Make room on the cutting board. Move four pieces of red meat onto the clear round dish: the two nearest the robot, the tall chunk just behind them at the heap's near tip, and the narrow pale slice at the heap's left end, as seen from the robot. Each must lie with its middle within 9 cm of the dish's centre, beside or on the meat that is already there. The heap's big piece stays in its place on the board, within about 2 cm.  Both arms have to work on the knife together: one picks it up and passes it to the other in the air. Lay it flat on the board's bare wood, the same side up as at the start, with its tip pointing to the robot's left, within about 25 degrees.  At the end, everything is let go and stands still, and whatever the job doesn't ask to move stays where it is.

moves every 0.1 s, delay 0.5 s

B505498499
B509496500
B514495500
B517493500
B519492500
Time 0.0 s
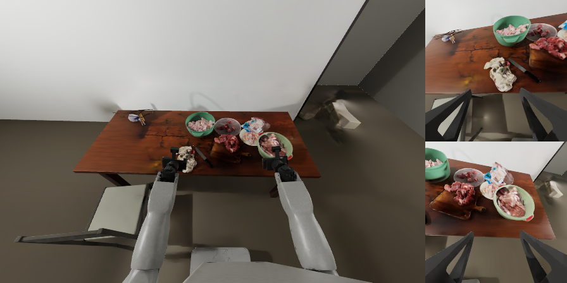C551 R591676364509559580599484501089e582650212 L444678364493560580599515498090e451650212 E500551

B519492500
B519492500
B519492500
B519491500
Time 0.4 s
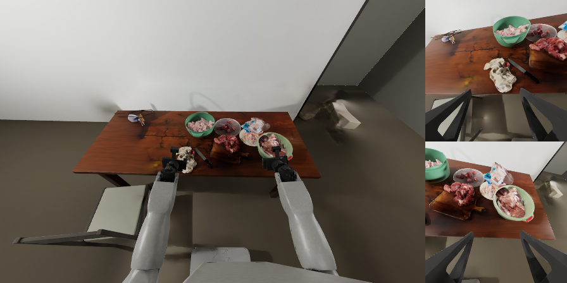C551 R591680360509559580599484500089e581653208 L444681361493560580599515497090e450653209 E500551

B519491500
B519491500
B519491500
B519492500
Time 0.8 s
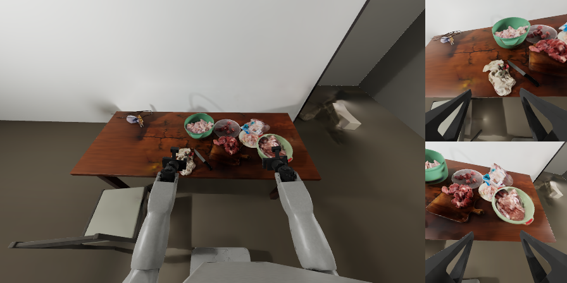C551 R590677364509559580599484500089e580650212 L443678365493560580599515497090e448650213 E500551

B519492500
B519492500
B519492500
B519491500
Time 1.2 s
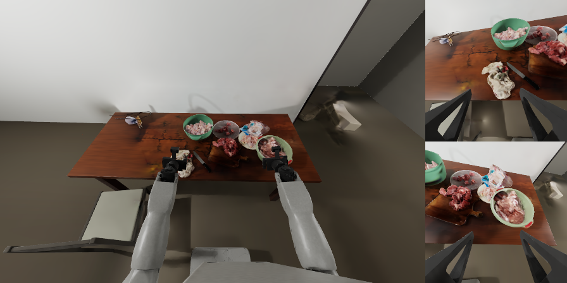C550 R591677365510559580599484500089e580650213 L444678366494560580599515497090e449650214 E500551

B519491499
B519491500
B519492500
B519492500
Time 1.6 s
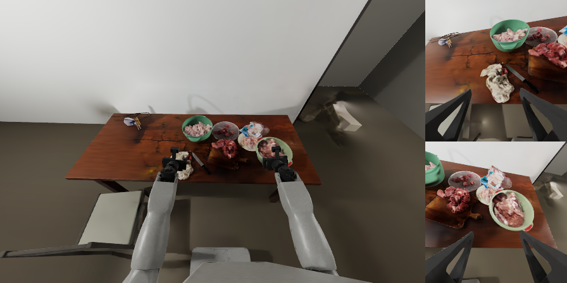C551 R591681362509559580599484501089e582654210 L444682362493560580599515498090e450654210 E500551

B519492500
B518492500
B518491500
B518491500
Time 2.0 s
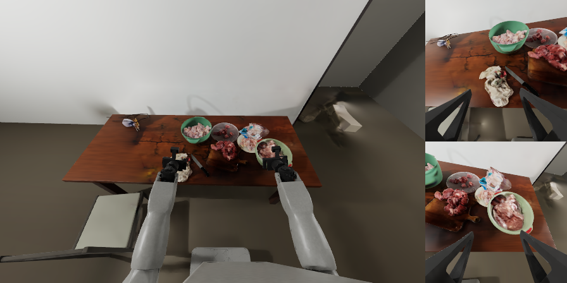C551 R590677368509559580599484501089e581650215 L443678367493560580599515498090e450650215 E500551

B519491500
B519492500
B519492500
B519492500
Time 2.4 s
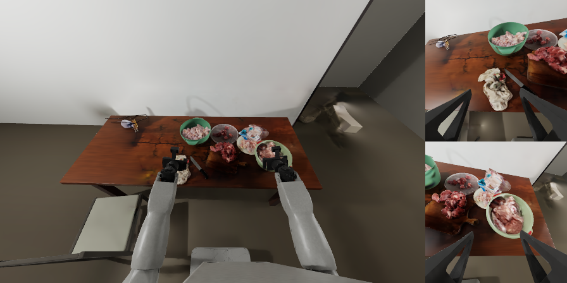C551 R590680362509559580599484501089e581653210 L443682362493560580599515498090e450653210 E500551

B519492500
B519491500
B519491500
B519491500
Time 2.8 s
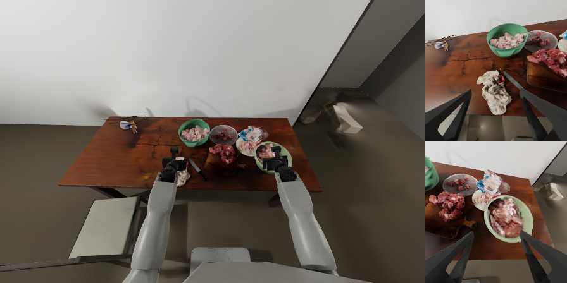C551 R590678364509559580599484500089e580651211 L443680364493560580599515497090e449651212 E500551

B519491500
B519492500
B519492500
B519492500
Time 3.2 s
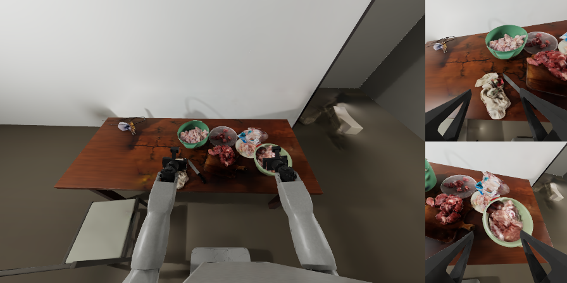C551 R592680365509559580599484500089e583653213 L445681365493560580599515497090e451653213 E500551

B519492500
B519491500
B519491500
B519491500
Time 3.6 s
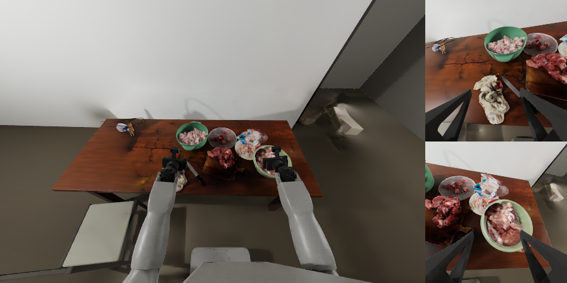C550 R589677365509559580599484501089e581650213 L443678365493560580599515498090e449650213 E500551

B519492500
B519492500
B519492500
B519492500
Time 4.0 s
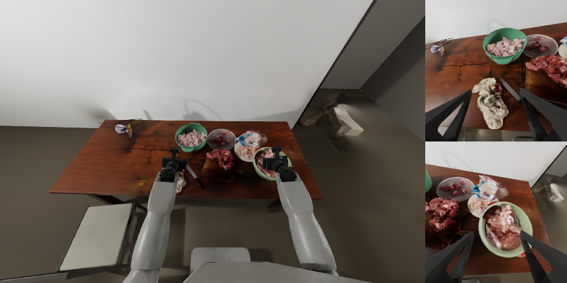C550 R591679361511559580599484499089e579652209 L445680364495560580599515496090e448652212 E500551

B518491500
B518491500
B519491500
B519492500
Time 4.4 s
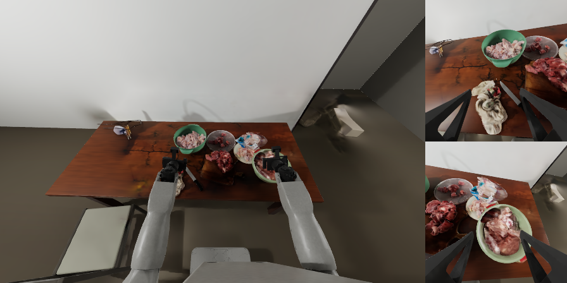C552 R585681362509559580599484500089e576654209 L439682362493560580599515497090e444654210 E500551

B519492500
B519492500
B519492500
B519491500
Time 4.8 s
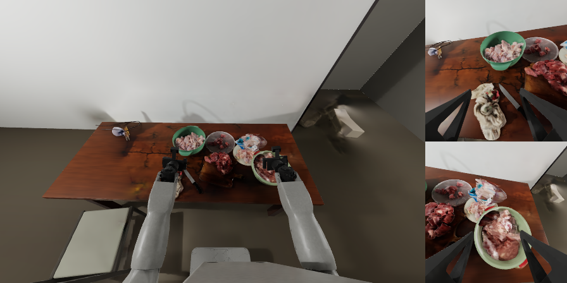C551 R591678365509559580599484500089e581651213 L444680365493560580599515497090e450651213 E500551

B519491500
B519491500
B519492500
B519492500
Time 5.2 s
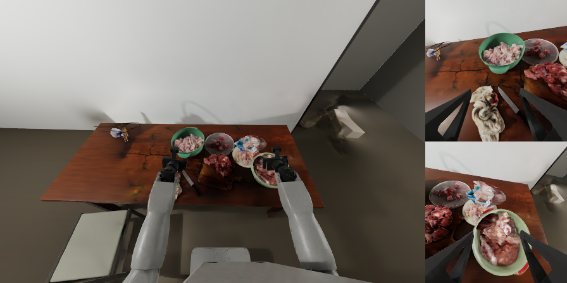C552 R587685361510559580599484499089e575658209 L440687363494560580599515496090e444658211 E500551

B519492500
B519491500
B519491500
B519491500
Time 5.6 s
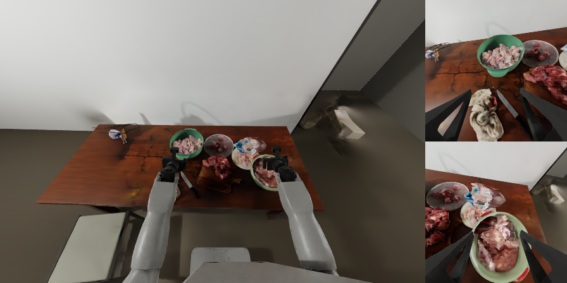C550 R589678364509559580599484501089e581651212 L443680364493560580599515498090e449651212 E500551

B519492500
B519492500
B519492500
B519492500
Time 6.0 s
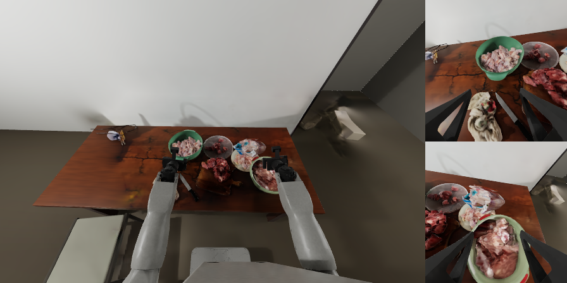C550 R591677365510559580599484500089e581650213 L445678366494560580599515497090e449650214 E500551

B519491500
B519491500
B519491500
B519491500
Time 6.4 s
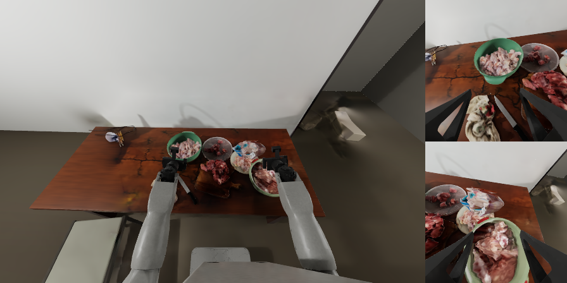C551 R590680362509559580599484500089e580653210 L443682363493560580599515497090e449653211 E500551

B519492500
B519492500
B519492500
B518492500
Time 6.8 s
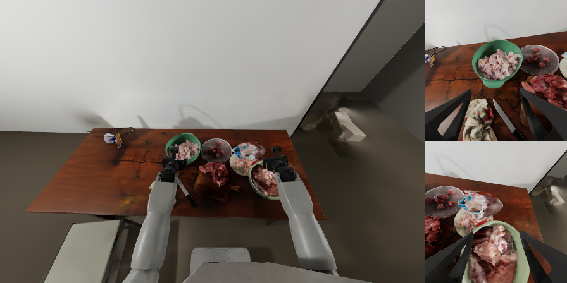C551 R592681364508559581599484501089e584654211 L445683363492560580599515498090e452654211 E500551

B518491500
B518491500
B519491500
B519492500
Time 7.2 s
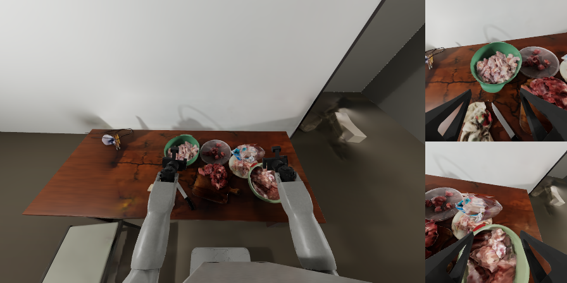C551 R592679365509559580599484500089e583652213 L446680366493560580599515497090e451652214 E500551

B519492500
B519492500
B519492500
B519491500
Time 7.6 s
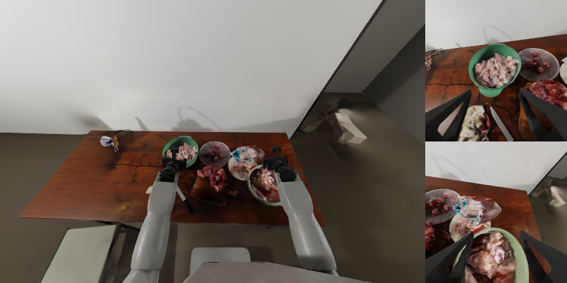C551 R590681357509559580599484500089e580654205 L444682358493560580599515497090e448654206 E500551

B519491500
B519491500
B519491500
B519492500
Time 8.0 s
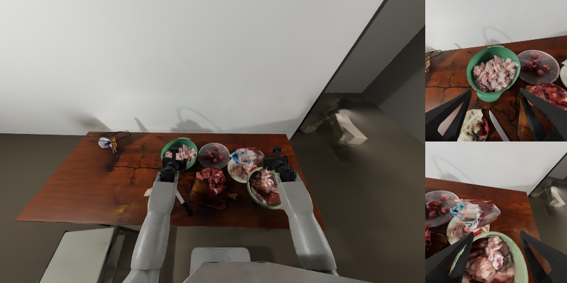C551 R591681364508559581599484501089e583654212 L444683363492560580599515498090e451654211 E500551

B519492500
B519492500
B519492500
B519491500
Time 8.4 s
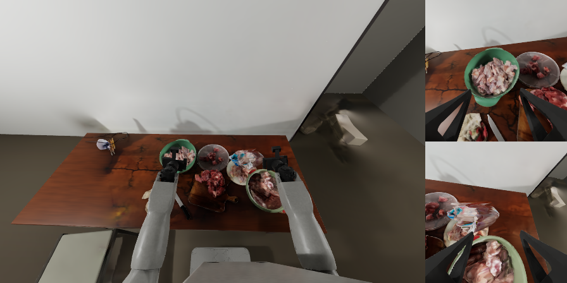C551 R589680363509559580599484500089e580653211 L443682364493560580599515497090e448654212 E500551

B519491500
B519491500
B519492500
B519492500
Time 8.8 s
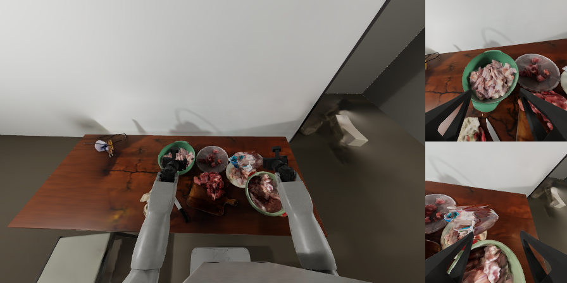C550 R592677366509559580599484501089e583650213 L445679365493560580599515498090e452650213 E500551

B519492500
B519492500
B519491500
B519491500
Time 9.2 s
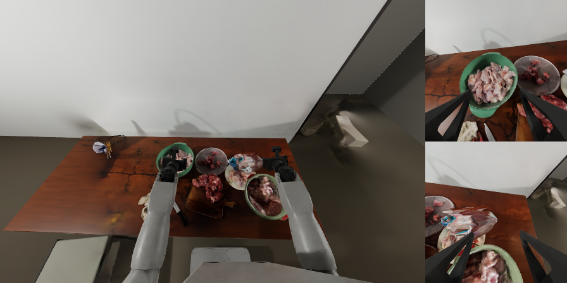C551 R586681364509559580599484501089e576654212 L439682364493560580599515497090e445654212 E500551

B519491500
B514493500
B509495500
B505497500
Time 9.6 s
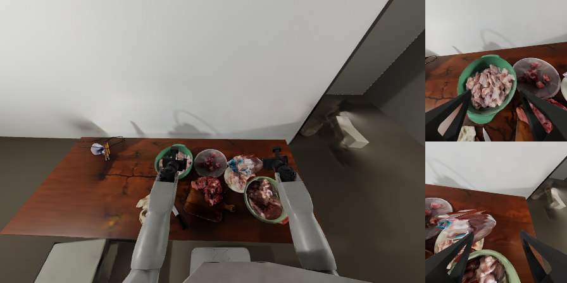C552 R585680361508559581599484502089e578653209 L438682359492560580599515499090e446653207 E500551

hold
hold
hold
R500506500e500507500 L500507500e500507500
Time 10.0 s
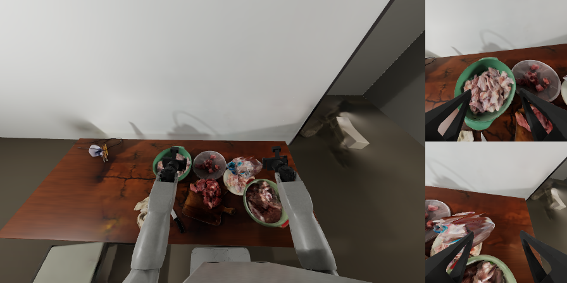C551 R590678362509559580599484500089e580651209 L443679362493560580599515497090e448651210 E500551

R500514500e500514500 L500514500e500514500
R500520500e500520500 L500519500e500520500
R500523500e500522500 L500522500e500522500
R500523500e500523500 L500523500e500523500
R500523500e500523500 L500523500e500523500
R500523500e500523500 L500522500e500523500
R500523500e500523500 L500522500e500523500
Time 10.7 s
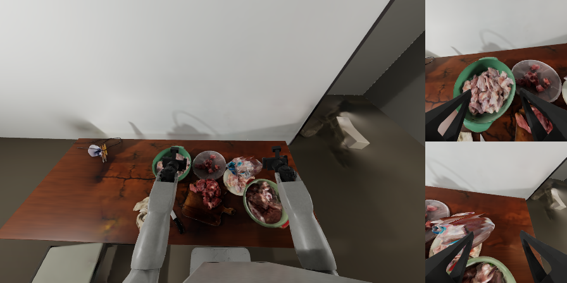C551 R590683367509559581599484501089e580656215 L443685367493560580599515497090e449657215 E500551

R500523500e500523500 L500523500e500523500
R500517500e500516500 L500517500e500516500
R500511500e500510500 L500511500e500510500
R500506500e500506500 L500506500e500506500
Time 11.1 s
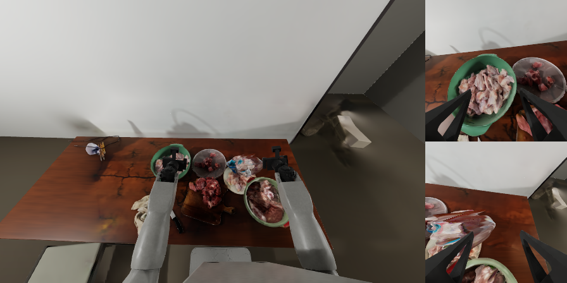C551 R588681361509559581599484500089e578654209 L441683362493560580599515497090e446654210 E500551

R500504500e500505500 L500504500e500505500
R500504500e500506500 L500504500e500506500
R500504500e500507500 L500504500e500507500
R500505500e500507500 L500505500e500507500
